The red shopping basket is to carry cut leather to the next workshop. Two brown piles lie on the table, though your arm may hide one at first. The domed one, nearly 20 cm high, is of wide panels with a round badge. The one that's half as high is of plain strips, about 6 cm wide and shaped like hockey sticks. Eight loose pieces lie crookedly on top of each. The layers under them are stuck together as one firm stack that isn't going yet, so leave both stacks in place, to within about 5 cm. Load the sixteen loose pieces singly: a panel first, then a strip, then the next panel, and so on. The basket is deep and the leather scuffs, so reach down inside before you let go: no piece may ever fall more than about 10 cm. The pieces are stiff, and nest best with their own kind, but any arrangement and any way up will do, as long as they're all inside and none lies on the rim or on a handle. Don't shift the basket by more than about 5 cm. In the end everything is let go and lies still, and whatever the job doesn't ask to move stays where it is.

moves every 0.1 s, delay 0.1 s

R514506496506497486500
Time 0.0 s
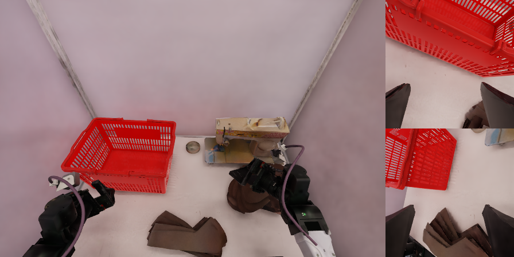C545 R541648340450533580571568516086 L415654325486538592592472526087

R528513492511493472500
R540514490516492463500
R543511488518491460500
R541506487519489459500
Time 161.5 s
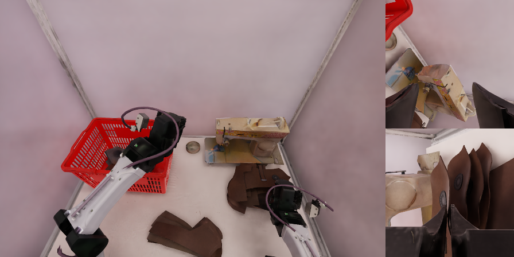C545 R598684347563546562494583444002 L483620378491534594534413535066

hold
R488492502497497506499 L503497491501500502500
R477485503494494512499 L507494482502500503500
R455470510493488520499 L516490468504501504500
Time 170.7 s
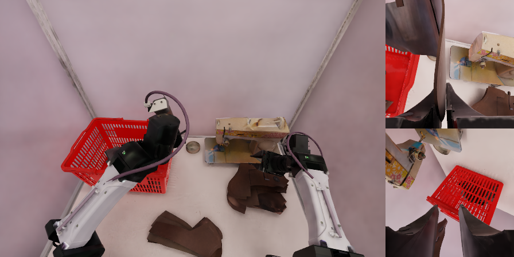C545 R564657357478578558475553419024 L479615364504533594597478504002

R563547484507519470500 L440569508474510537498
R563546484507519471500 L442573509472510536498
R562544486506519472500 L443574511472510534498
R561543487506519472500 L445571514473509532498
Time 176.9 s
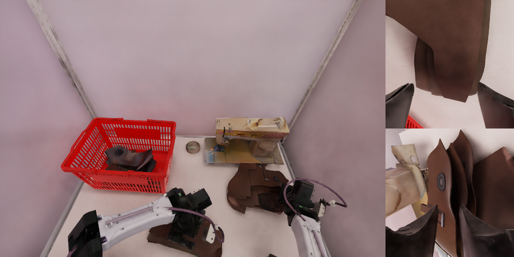C545 R601691347542566562480573435025 L489697305515598490465496406078

L497503490495501501500
L497502493497501501500
L496501496
L496501498
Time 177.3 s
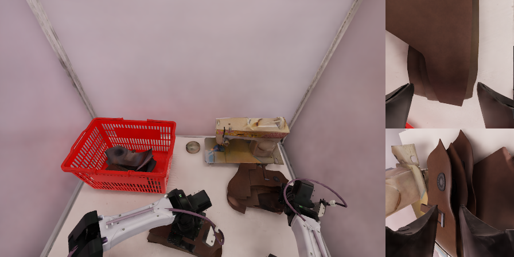C545 R601691347542566562480573435025 L489698302515598486464493407078

L498500500
hold
hold
hold
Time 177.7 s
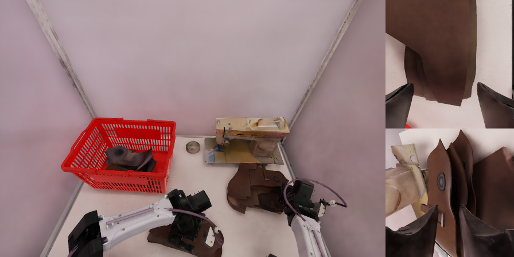C545 R601691347542566562480573435025 L489698302515598486463492407078

hold
L502502502501499499500
L504505502501500497500
L502508501501499497500
L501509501501499497500
L503506501502499496500
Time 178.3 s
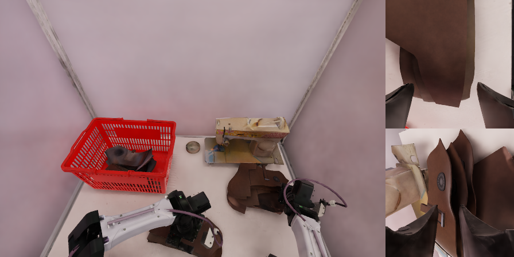C545 R601691347542566562480573435025 L487700301513598485464491407078

L505503503502499495500
L507501503502499495500
L507500503502499495500
L507499503502499495500
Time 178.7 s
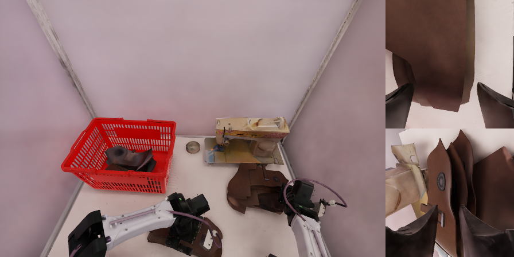C545 R601691347542566562480573435025 L487703301512598485464490407078

L506500502502499496500
L506500502502499496500
L506499501501500496500
L505499501501500496500
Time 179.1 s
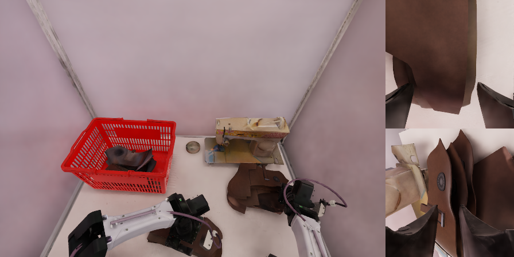C545 R601691347542566562480573435025 L487704301513598485464491407078

L506498501501500496500
L505497502502499496500
L506497502502499496500
L506497502502499496500
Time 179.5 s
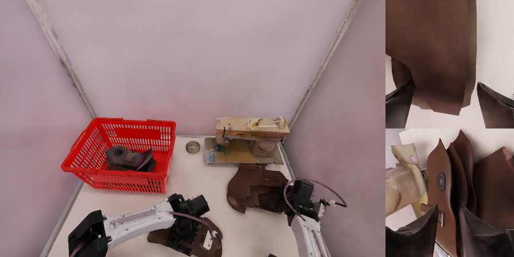C545 R601691347542566562480573435025 L487705301513598485464491407078

L505496502501500497500
L504495501
L503495501
L502495501
